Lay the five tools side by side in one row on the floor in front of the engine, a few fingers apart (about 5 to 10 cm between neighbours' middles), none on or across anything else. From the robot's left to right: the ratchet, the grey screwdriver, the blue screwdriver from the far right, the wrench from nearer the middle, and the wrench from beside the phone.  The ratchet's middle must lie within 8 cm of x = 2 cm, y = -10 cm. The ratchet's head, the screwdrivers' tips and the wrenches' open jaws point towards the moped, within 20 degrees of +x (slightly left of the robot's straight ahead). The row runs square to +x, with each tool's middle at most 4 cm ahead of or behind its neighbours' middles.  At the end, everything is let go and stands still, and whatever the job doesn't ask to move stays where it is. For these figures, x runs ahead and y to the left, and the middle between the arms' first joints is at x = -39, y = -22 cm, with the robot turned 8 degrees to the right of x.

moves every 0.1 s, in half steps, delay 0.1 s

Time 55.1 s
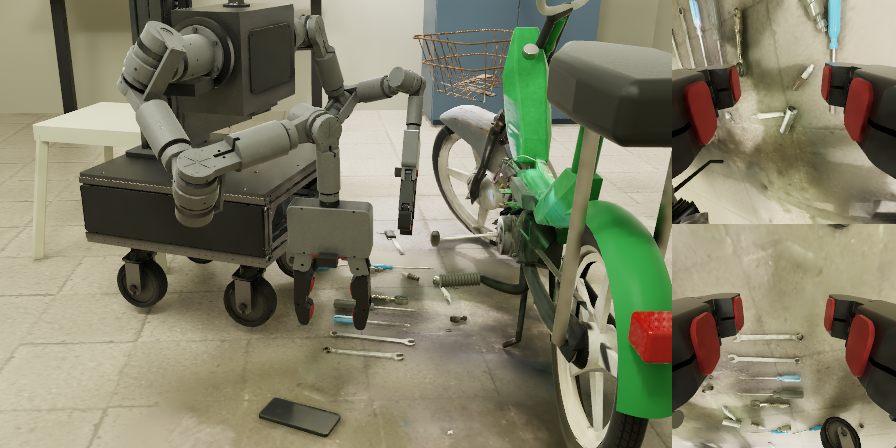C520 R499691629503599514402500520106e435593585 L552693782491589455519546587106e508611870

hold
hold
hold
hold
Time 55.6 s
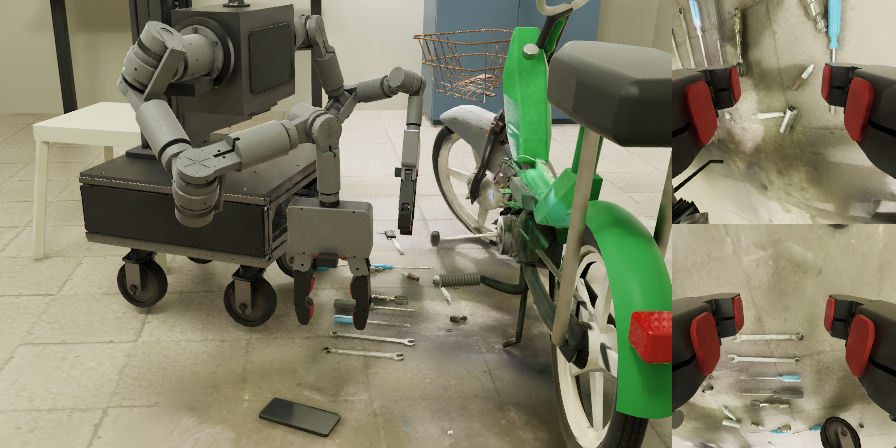C520 R499691629503599514402500520106e435593585 L552693782491589455519546587106e508611870

done
